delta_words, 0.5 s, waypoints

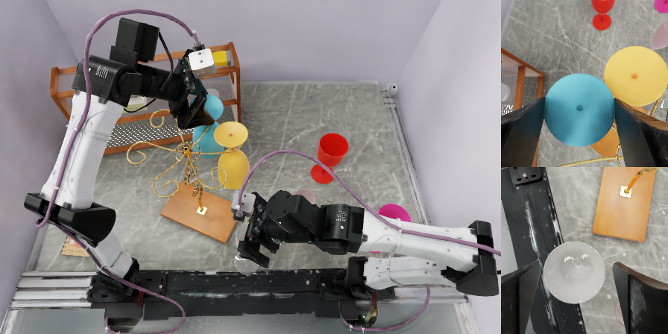R 5 755 264, -78 60 19, 23 0 97, 82. L -86 569 499, 81 52 26, 26 9 -96, 75. Camera 949, 1 86 51, 100 -2 0

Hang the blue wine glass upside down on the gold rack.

R left 11 down 8 away 3 tipnear 1 cw 1 close 1 L right 1 down 4 away 31 tipnear 5 ccw 3 tipright 1 close 13
